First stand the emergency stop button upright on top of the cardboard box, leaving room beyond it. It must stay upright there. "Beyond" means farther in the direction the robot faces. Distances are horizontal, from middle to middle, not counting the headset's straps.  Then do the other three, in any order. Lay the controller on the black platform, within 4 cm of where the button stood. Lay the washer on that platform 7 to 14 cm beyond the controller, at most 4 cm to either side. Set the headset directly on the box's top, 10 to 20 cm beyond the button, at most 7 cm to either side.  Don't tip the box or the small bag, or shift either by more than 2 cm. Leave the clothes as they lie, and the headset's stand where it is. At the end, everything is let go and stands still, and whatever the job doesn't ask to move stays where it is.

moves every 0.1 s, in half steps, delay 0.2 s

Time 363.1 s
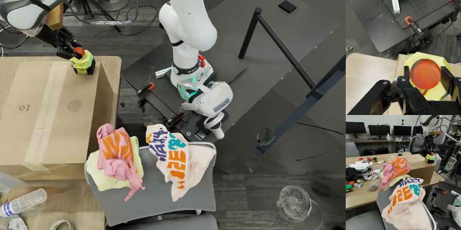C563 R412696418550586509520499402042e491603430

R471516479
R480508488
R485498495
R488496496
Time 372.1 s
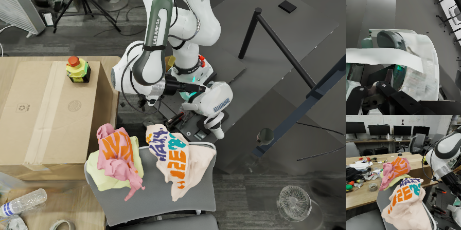C563 R532716388587547516548427451082e516598450

R557536515
R545528511
R540524510
R536522510
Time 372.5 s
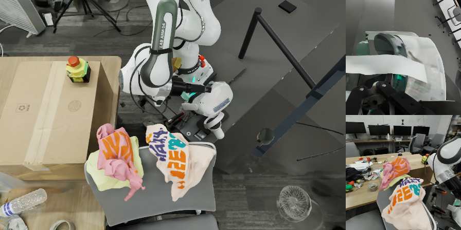C563 R538719390587546516547427451082e516598449

R535522508
R531518507
R529518508
R527516509
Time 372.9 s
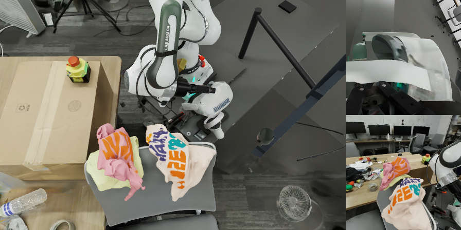C563 R542721390587546516547427451082e516598449

R527518509
R527518509
R523516508
R520514507
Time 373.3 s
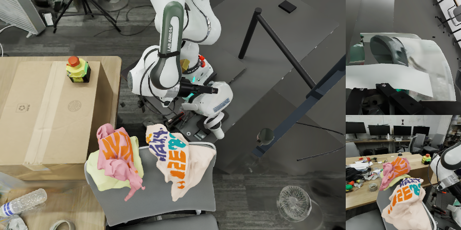C563 R545723391588546516547427451082e516598449

R518512508
R516512507499500503460
R513510506499500503460e508500505
R511510506499500503460e508500505
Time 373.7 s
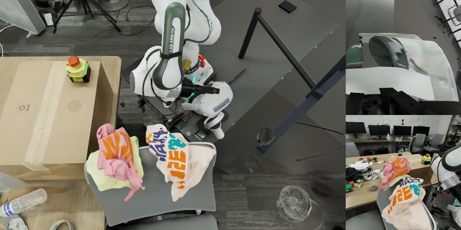C563 R546723391588546516547427451081e516598449

R509508507499500503460
R509508507499500503460
R509508507498500501460
R508508505
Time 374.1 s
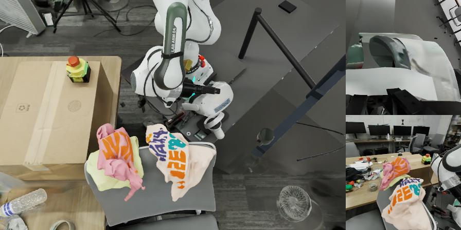C563 R547724391587546517548427451073e517598449

R507508506
R507508506
R505508507
R505508507
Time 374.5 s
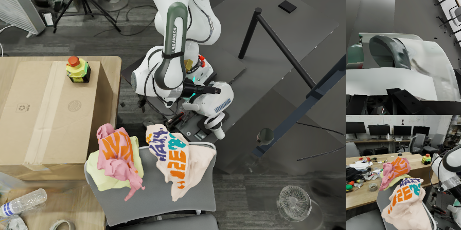C563 R547724391587546516548427452073e517598449

R505508507
R502508506
R502508506
R502508506
R502508506
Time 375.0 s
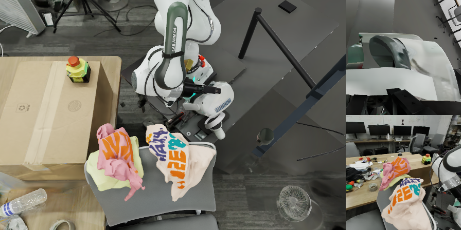C563 R547724391587546516548426452073e518598449

R502508506
R502508506
R506496500
R511484496
R515470490
R518456485
R518424480
R519396476
R515356477
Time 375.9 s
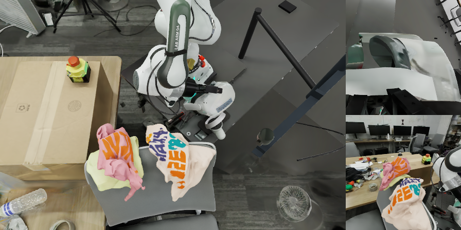C563 R549723391586548516549427453073e519599453

R508328477
R502358484
R472362494505496507490e539536579
R445364502508492510490e527522543
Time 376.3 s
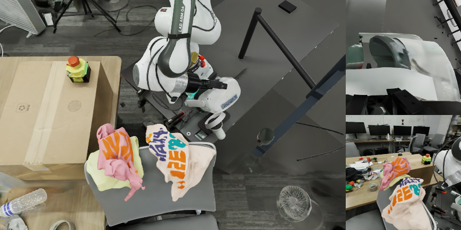C563 R551708387587546515548426453073e524602465

R416382504511486513490
R398400503514486514490
R388418504515484516490
R409436503516488509490
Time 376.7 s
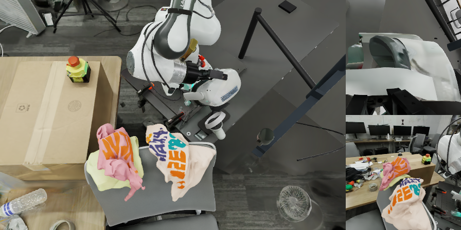C563 R546694387584550518553428456073e528606473

R406442502516488509490
R400442502518486508490
R388440504517484511490
R403444503514486509490
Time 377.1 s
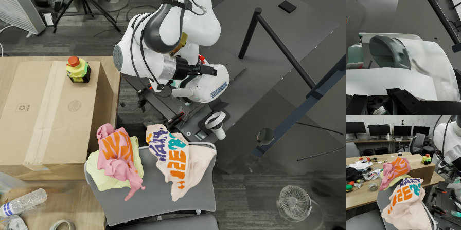C563 R535688387580556524560432457073e527605470

R398446503514486509490
R393448505514484509490
R382448505515482511490
R399452505512484508490
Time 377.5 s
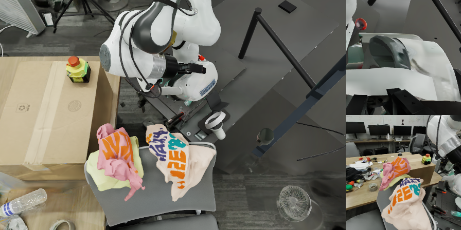C563 R524684387575559530566438458073e524602464

R394454502512484508490
R388456504514484509490
R376456505515482511490
R394458504514486509490
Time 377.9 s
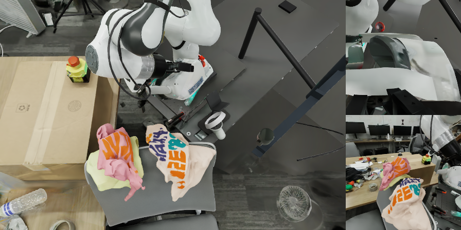C563 R513681387569562537572443462073e521600458

R392462503514486509490
R387464503515484511490
R376464505514482514490
R394466504512486510490
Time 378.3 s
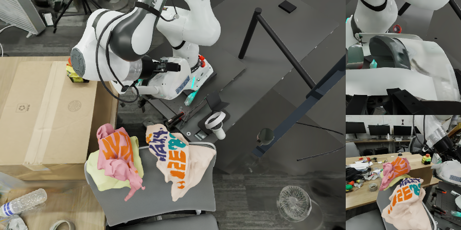C563 R501679387563565543578448465073e517599451

R392468503514488509490
R387470503515486511490
R376470505516484513490
R394470504515488511490
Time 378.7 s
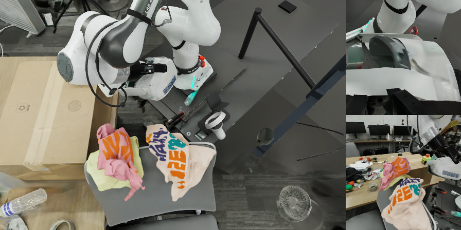C563 R489679386556567549583453470073e514598444

R392470503515488511490
R386470505515488511490
R376470505517486515490
R393470507513490512490
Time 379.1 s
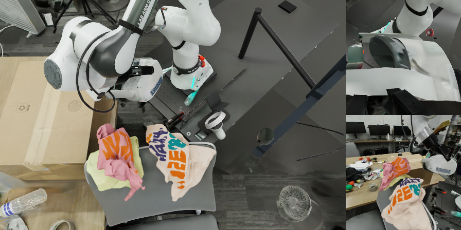C563 R477680385548569554587458475073e510598437

R391470506514490514490
R386472503514488514490
R373472504515486516490
R392474503514490514490
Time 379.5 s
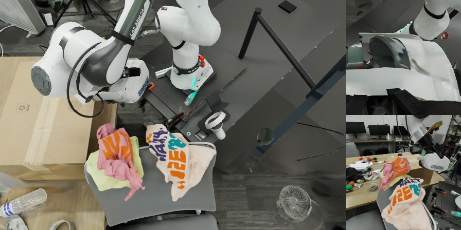C563 R466680385541570559591463480073e507599431

R387476501513490517490
R380476501513490517490
R370476501512486519490
R390474504511490517490
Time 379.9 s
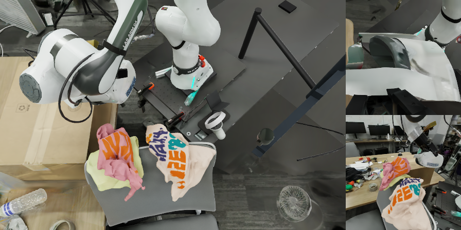C563 R454681385534570563594468485073e504600425

R387472503513490517490
R381472503513490518490
R370472503514488520490
R388472504513490517490
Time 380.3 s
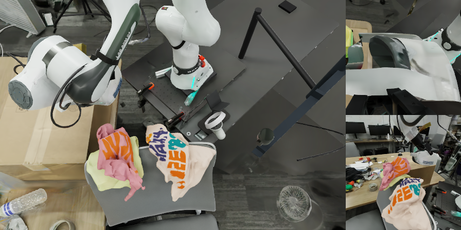C563 R442682384526570567596474490073e501602419

R386472505513490517490
R382470505513488518490
R368468503512486521490
R388466504512490519490
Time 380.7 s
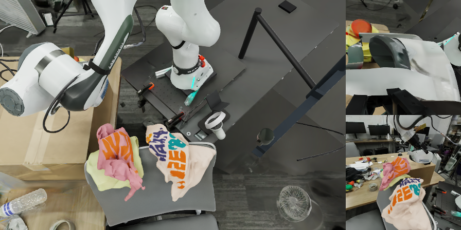C563 R430683383518569570598479496073e498604414

R386466505513490518490
R382466505513490518490
R369466505514488520490
R389464506513490518490
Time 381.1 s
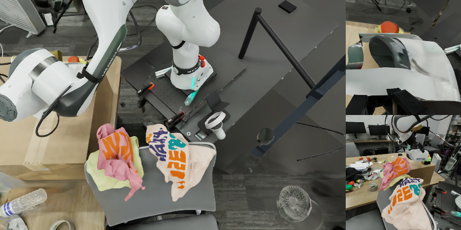C563 R418684382509569572599485502073e495606410

R385466508514490520490
R381468509514490520490
R371468509513488523490
R391466512512490519490
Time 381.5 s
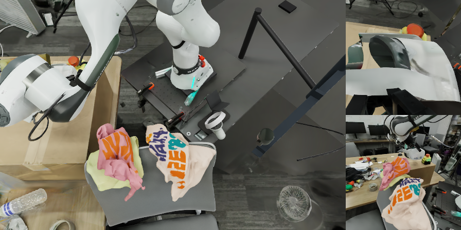C563 R406685382501568574599490508073e492609406

R399480526513494517490
R404494539512496515490
R401508549512496515490
R416498543512496515490
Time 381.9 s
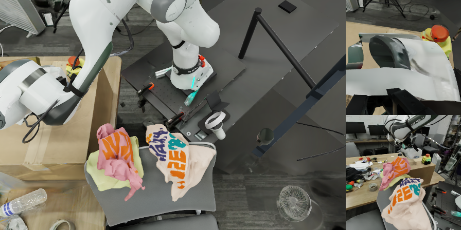C563 R395688382494567574599495513073e488612403

R429506544511498513490
R444508543511498511490
R449508541511498511490
R454506541511500511490
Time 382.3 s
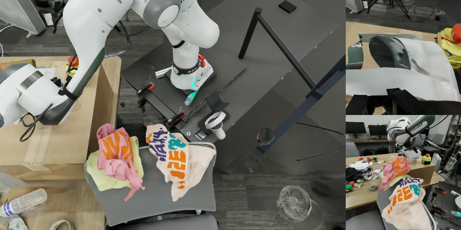C563 R387695386492566575599496514073e485614401

R455498539511500511490
R459492533509500512490
R463486527509500514490
R466484524509500514490
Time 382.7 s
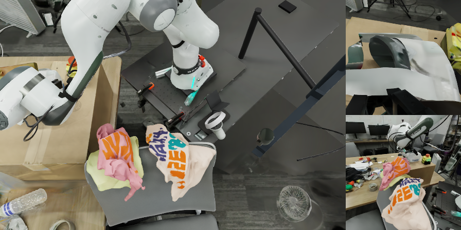C563 R385702389492566575599495515073e483615401

R466488524509500514490
R466494524509500514490
R466498524509502514490
R466500524509502514490
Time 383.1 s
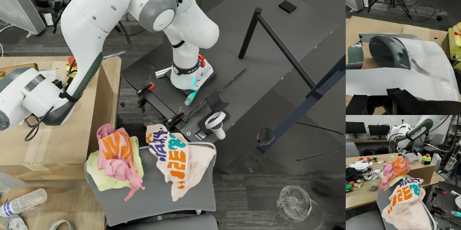C563 R385703389492566575599495515073e483616401

R466500524509502512490
R466500524509502512490
R466500524509502512490
R466500524509502512490
R466500524509502512490
R466500524509502512490
R466500524509502512490
R466500524509502512490
R466498524509502512514
R466498524509502512509
R466498524509502512509
R468496523509502512505
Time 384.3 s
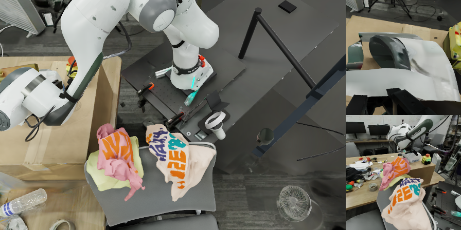C563 R385703389491566575599495516075e483616400

R475492518507502512500
R479488508504502509500
R485490501502500506500
R487490501
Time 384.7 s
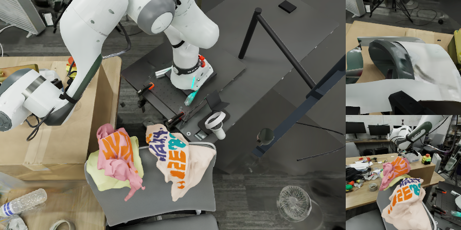C563 R382704392490563577599498515082e482617400

R489492500
R492492497
R496494495
R499472492
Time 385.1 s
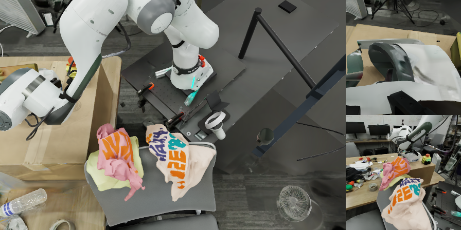C563 R381704393489562577599499515082e482617400

R502452489
R505428485
R509410486
R531400486497504497500
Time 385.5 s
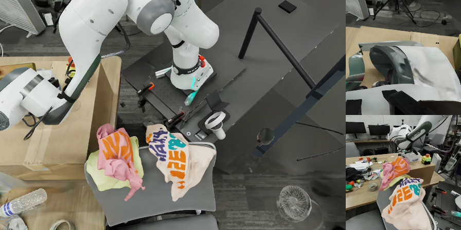C563 R379701392488562577599501515082e482617400

R551398487492506495500
R583424492484512493500
R608452497476518492500
R620478501471522492500
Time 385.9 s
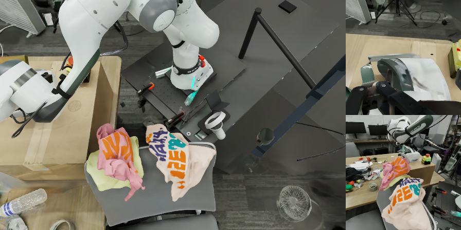C563 R380688389487563577599505512082e484615401

R634494504470526494495
R641502506468528495495
R643504505468526495500
R648504505468526495500
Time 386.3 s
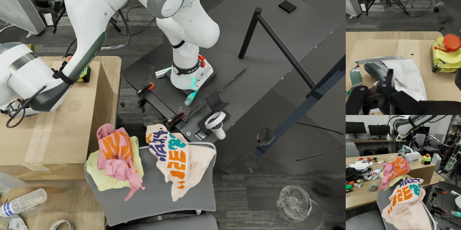C563 R390682388493571570600507502079e489609408

R650502505466526496500
R647504504466524496500
R648504501466524496500
R649508496466524496500
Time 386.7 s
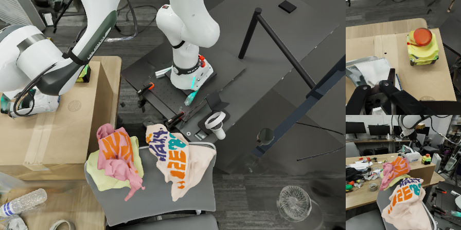C563 R404682389501579561599508489077e496604417

R650510494467524498500
R620512495473516497500
R621512492475514497493
R625516491475516497493
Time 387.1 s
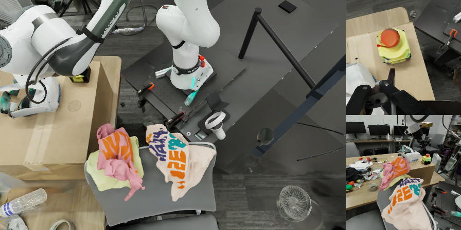C563 R418681389506586550597507476077e503599429

R636518486473518497495
R616514490480514497500
R619514491480514499500
R624516489480516499500
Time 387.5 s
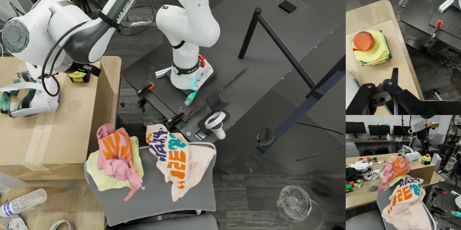C563 R430681387509591541594506467070e509598439

R634520485478516500500
R615518488482512498500
R618520489484512498495
R622522488484512498495
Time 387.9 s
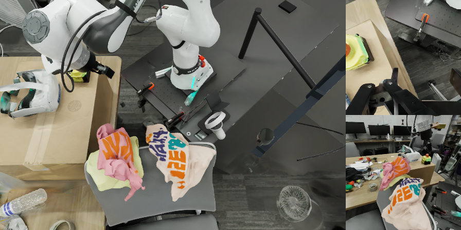C563 R442682386510593534591505460070e515598448

R631524484484514498500
R611522487487510499500
R613522487489510498500
R615526486489512498500
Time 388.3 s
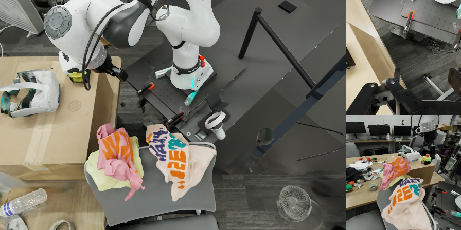C563 R453684383511595528588504454065e520600456

R627530484489514498500
R607526489493510498500
R608526491493510498500
R611528487493510498500
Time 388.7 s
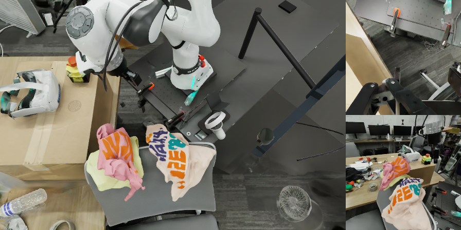C563 R465686380511596524586503448065e524601461

R621532486493512498500
R603528490493508498500
R604528492493510498493
R609530493493512498493
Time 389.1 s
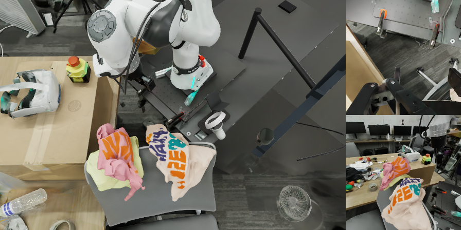C563 R476688377511597521583503444065e527603466

R618532489493512498495
R599528496495510498500
R601530495496510500500
R604532497496512500500
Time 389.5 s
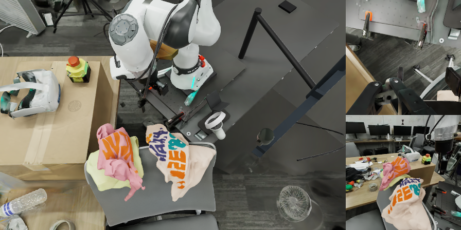C563 R488691373511598518580502440058e529605469

R615534492496512500500
R594530500497510499500
R594532500497510499496
R598532499497512497500
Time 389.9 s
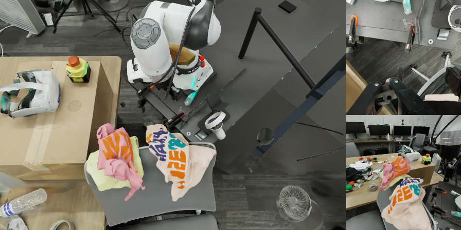C563 R499693370510598516577502436058e531606472

R609536494495514498500
R591532502497512499500
R589536504498510501500
R589542504497512499500
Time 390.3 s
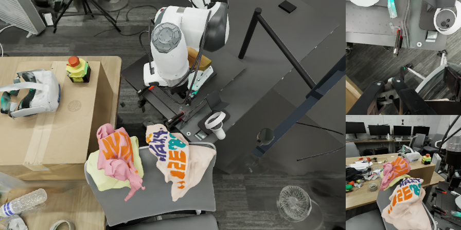C563 R511696367510599513574501433053e531607473

R600548502497512499500
R580542508499510498500
R579550510500508500495
R581558510499510498495
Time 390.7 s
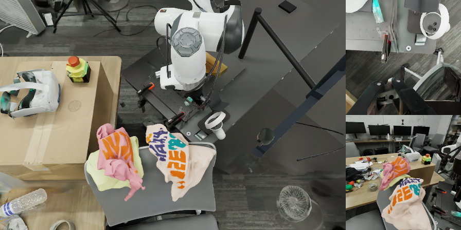C563 R522700364510599511571501430053e532607474

R588568507499510498500
R571560511502508499500
R563564514504506499500
R557562515504506499500
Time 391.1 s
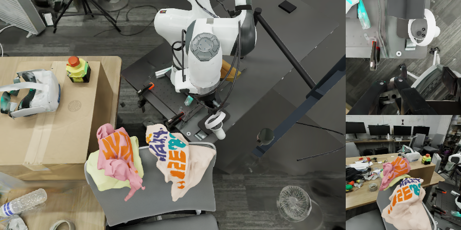C563 R532705362509599508569499428048e532607473

R555564515505506496500
R550562517505506496500
R541554518506506498500
R535548519504506499500
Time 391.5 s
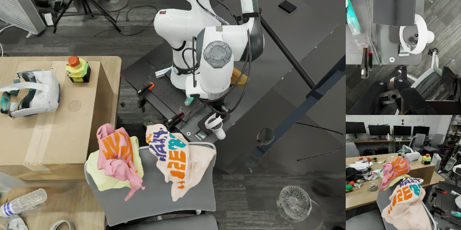C563 R539711361509599507568499427048e531606470

R529542521504504499500
R526538522504504499500
R522536524504504499500
R521536522504504499500
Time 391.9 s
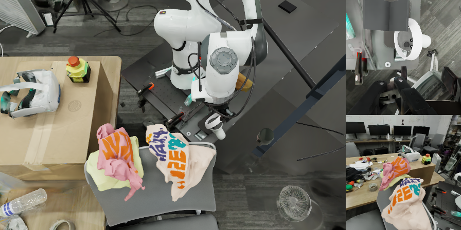C563 R544716360509599508568499427048e531604467

R519536523504504499500
R518534523504504499500
R514530525505504496500
R511524524503506497500
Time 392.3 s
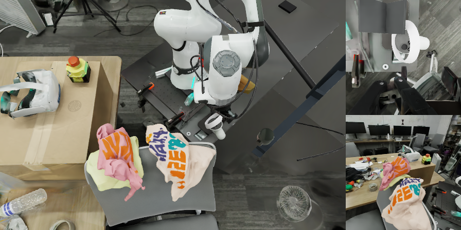C563 R546718360509599508568500427048e531603465

R507522525504506499500
R507520525504504499500
R507518525
R506518526
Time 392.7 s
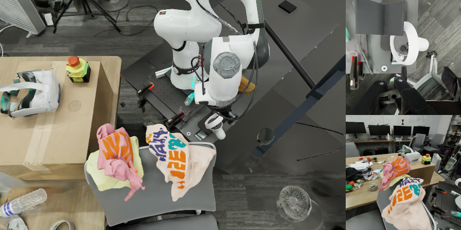C563 R546719360509599508568499426048e531603464

R504516522
R501510515
R500504506
hold
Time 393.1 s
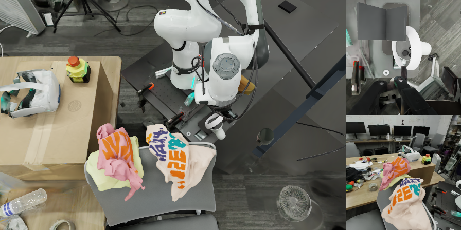C563 R547721363510599510567500426048e531603464

R500496500
R500496500
hold
hold
